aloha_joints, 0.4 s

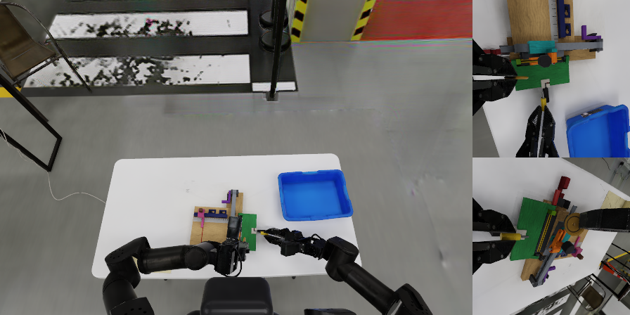R joints -10 -67 43 -111 -3 -4 24, 375 -135 95, 37 70 -61, 88 -5 48, 12. L joints -49 34 -74 -130 121 15 88, 315 -27 159, 37 -20 -91, -18 -97 14, 5. Camera 55 -30 1339, 49 2 -87, 1 -100 -2
[-0.848, 0.598, -1.299, -2.276, 2.111, 0.267, 1.544, 0.04, -0.181, -1.162, 0.742, -1.943, -0.049, -0.066, 0.413, 0.12]

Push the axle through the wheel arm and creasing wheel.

[-1.324, 0.466, -1.873, -2.199, 2.269, -0.231, 1.510, 0.00, -0.087, -1.074, 0.765, -2.097, 0.170, 0.069, 0.239, 0.00]
